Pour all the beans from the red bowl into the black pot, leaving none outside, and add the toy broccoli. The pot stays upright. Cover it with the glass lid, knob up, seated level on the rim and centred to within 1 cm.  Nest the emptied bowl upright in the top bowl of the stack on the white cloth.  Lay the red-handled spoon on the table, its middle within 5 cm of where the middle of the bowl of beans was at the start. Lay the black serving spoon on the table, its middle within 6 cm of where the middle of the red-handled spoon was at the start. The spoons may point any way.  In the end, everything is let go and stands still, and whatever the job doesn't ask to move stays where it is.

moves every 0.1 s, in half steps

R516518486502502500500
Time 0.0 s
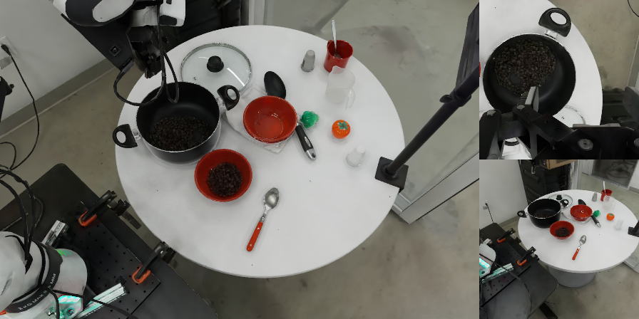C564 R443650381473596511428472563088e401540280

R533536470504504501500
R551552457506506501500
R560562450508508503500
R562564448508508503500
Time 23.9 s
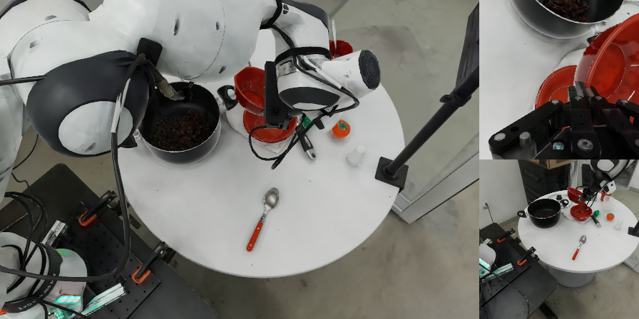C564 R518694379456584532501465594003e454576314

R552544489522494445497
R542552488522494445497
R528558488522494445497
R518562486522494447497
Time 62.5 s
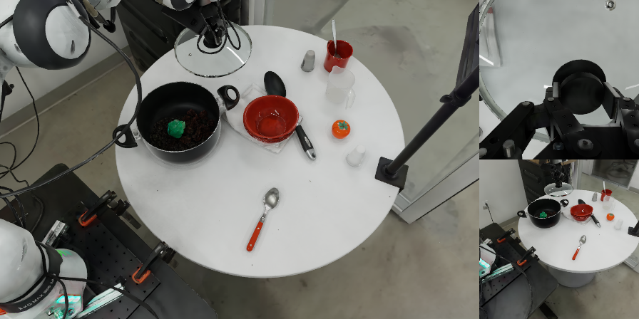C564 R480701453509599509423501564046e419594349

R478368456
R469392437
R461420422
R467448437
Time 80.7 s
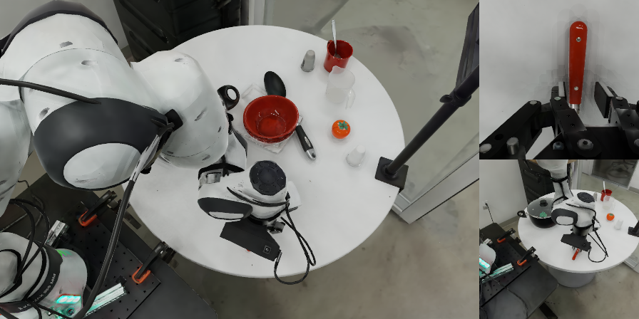C564 R512738314499600500410499543036e459576306

R506514499
R502508500
hold
hold
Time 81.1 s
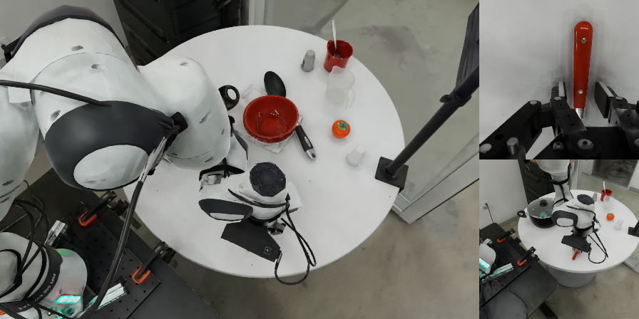C564 R513740314499600500410500543035e460578306

R500494502
R498494502
R498496500
R498496498500500500491
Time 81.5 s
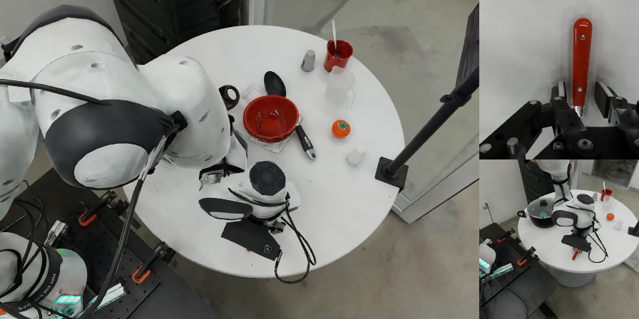C564 R513740315499600500410500543034e460578307

R499496496500500500491
R499496496500500500492
R499496496
R499496496
R499496496
R498496498
R498496498
R498496498
R498496500
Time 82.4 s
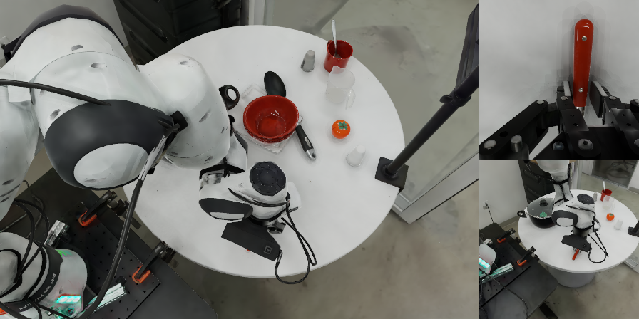C564 R513740314500600500410500543025e460578307

R496496499500500500475
R496496499500500500475
R496498499500500500477
R496498499500500500486
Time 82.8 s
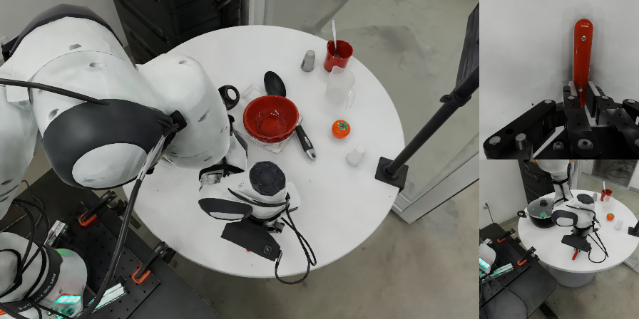C564 R513740314500600500410500543014e460578307

R498498500500500500486
R500500500500500500486
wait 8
R497478506
R493454509
R474440529
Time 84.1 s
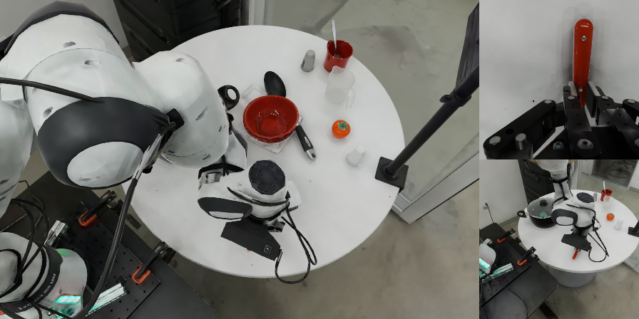C564 R513738315501600500409500542014e458576307

R453434544
R442440550
R429456560
R422470562499504506490
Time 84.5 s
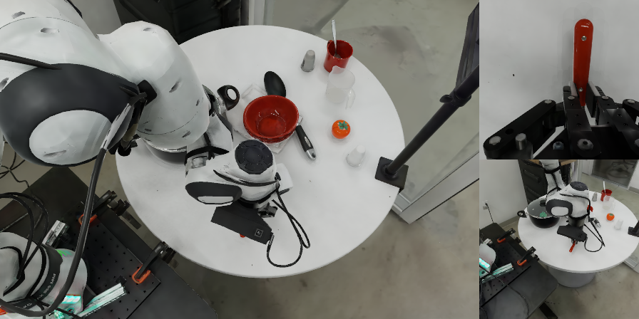C564 R507730323502600501409501541014e451570309

R425480560497504506490
R424490562497506506490
R426496564497506504490
R430500563497506504490
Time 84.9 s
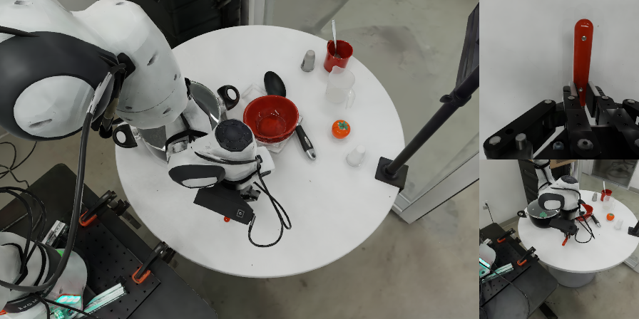C564 R497729333500600500408500540014e446567314

R437512556500506502490
R448520549500506500490
R460526541500506500490
R469530532498506500490
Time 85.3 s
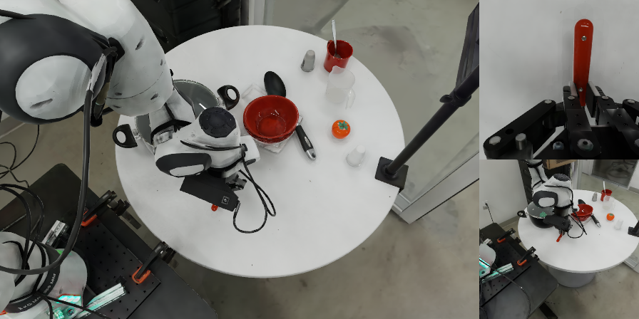C564 R489730340499600500408499540014e443567318

R478530525498506500490
R487534518498506500490
R492536515500506498490
R498538512500508498490
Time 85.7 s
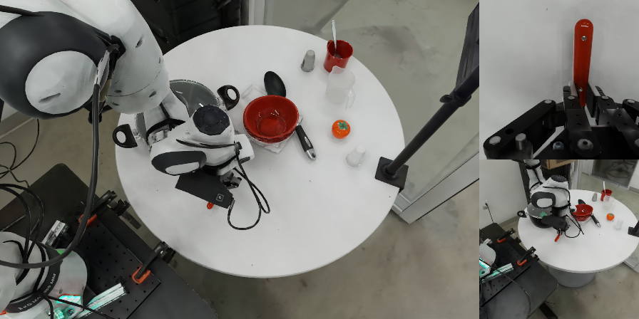C564 R486733342499600500408499540014e442569320

R500538512500508500490
R503540510500506500490
R506538513500506500490
R508536515500506500490
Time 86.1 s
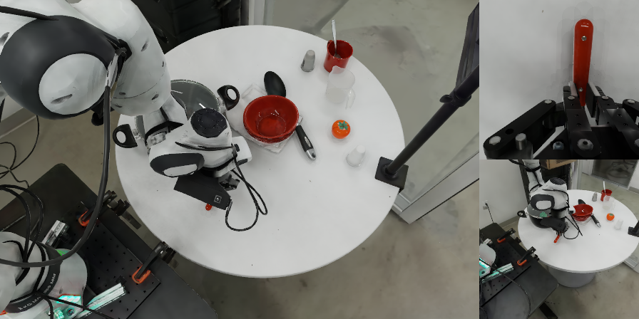C564 R485735342499600499408500540014e443571321

R508532515500506500490
R508526515500506500490
R508522513502506500490
R506520513502506500490
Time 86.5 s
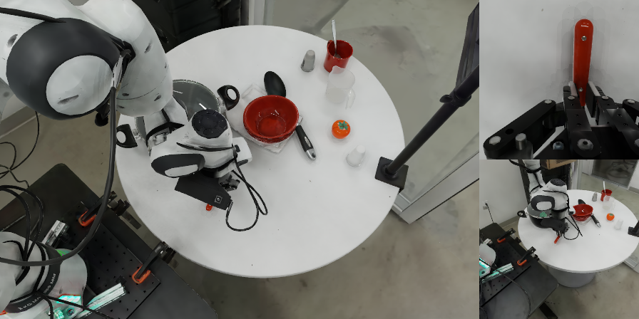C564 R485737342499600499408500540014e444572322

R506518513502506500490
R506518511500506500490
R506518511500506500490
R505514509
